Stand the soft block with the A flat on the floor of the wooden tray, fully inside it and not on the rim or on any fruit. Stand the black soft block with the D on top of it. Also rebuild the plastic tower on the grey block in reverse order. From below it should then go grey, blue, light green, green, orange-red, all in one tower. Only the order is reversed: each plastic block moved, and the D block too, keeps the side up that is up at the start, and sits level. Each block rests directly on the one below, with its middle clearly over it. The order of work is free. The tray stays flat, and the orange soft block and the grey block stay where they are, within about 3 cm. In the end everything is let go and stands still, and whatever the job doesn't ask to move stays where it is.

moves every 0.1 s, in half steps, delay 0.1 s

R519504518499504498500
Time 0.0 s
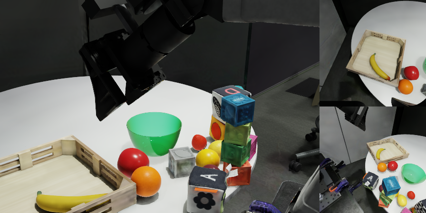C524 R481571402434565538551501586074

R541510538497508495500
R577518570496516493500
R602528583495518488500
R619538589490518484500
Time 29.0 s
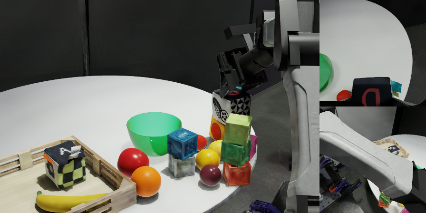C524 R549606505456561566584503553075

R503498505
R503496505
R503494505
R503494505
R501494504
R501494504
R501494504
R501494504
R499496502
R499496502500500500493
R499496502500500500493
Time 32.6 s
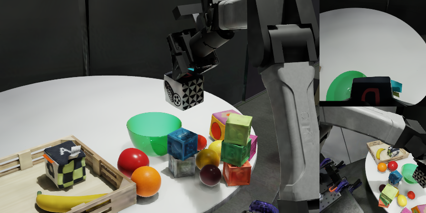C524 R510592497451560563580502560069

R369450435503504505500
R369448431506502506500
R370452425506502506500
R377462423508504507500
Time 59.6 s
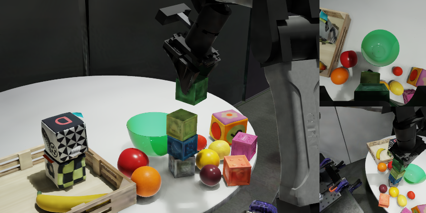C524 R517588466459585532562500578049

R477516514505512504490
R488510511503508503490
R494506505
R496508501
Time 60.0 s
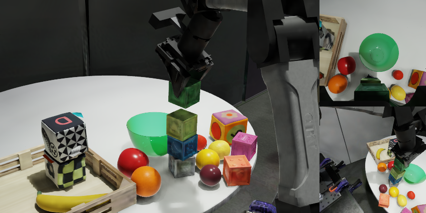C524 R514590468460584536566499575049

R496506499
R494508498
R495506496
R497506497
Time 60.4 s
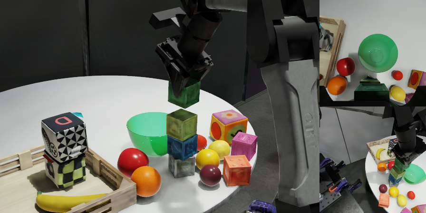C524 R514591468460584537567499574049

R497502497
hold
hold
R500496500
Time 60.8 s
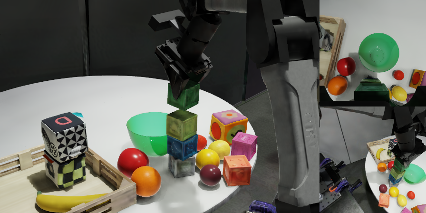C524 R513592468460584536567500574049

R500496500
R501496498
R500496500
R500496500
R500496500
R500496500
R498514499497500497490
R498532499493500496490
R498544501491500495490
R499554502487500496490
R502544501489500497490
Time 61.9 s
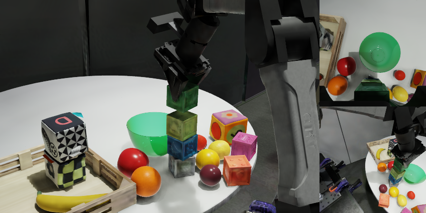C524 R513594468461585535567500574049

R502530501492500498490
R502514501
R502508501
R502508501
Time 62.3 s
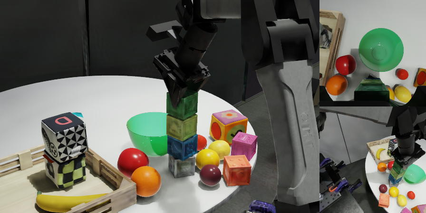C524 R513597468462587532567502574049

R502510501
R502508501
R502508501
R502506501
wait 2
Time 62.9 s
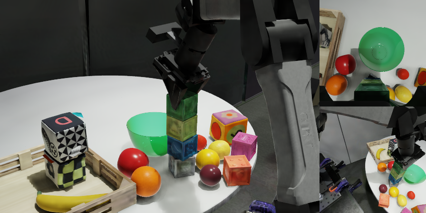C524 R513598468462587532567502574049

hold
R502500501500500500527
R502500501500500500527
R502500501500500500520
hold
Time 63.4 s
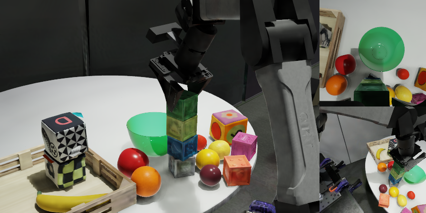C524 R513599468462587531567502574075

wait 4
R501472498508500502500
R501446496513500504500
R504404495515502505500
R506362494517502505500
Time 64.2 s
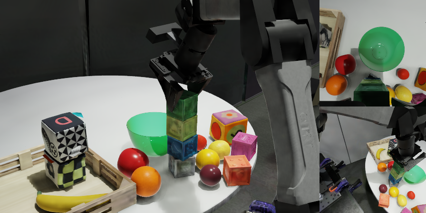C524 R513598468462587531567502574074

R546336480517526507500
R583336462515548507500
R627404434506570506500
R649460428504584507500
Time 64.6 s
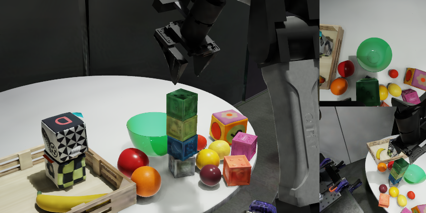C524 R518579468463582543574499567074

R635544435504578507500
R606590461512568508500
R575616487519556508500
R558614507527548508500
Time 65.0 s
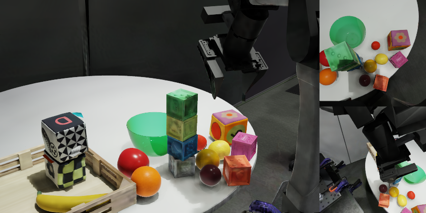C524 R541594452483586548595502531074

R540602527533536508500
R528592538538528507500
R517572547536518505500
R506562550534512504500
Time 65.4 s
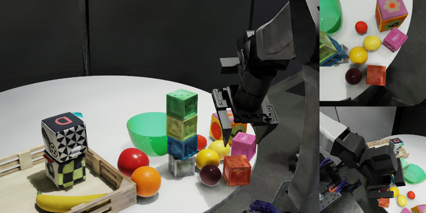C524 R546615448488585551598502519074

R502544549529508502500
R502536536520506502500
R502514528516504503500
R502498521514504502500
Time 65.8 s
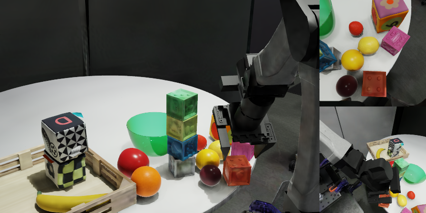C524 R546625452489581558599501517074

R502494513510504501500
R503498505506504502500
R504500501504504501500
hold
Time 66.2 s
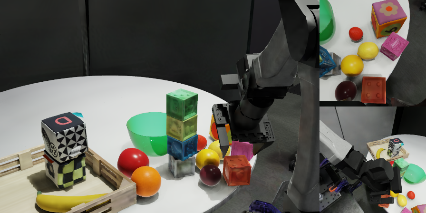C524 R546624455489578561599501517074

hold
hold
R502496501
R501494502
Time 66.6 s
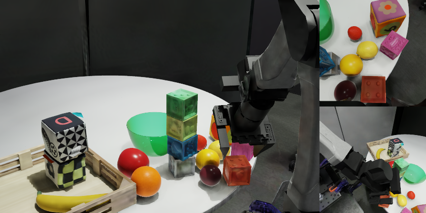C524 R546625454490578562599501515074

R500496500
R500496500
R500496500
R503504505502502501494
R503512509502502501494
R505526516502504501494
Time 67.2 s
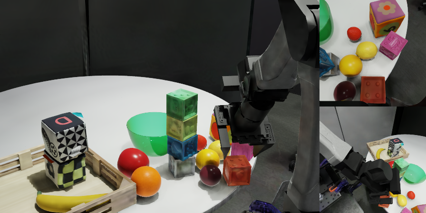C524 R547625455490577562599501514067

R505542518
R500560519
R499568518
R499558518
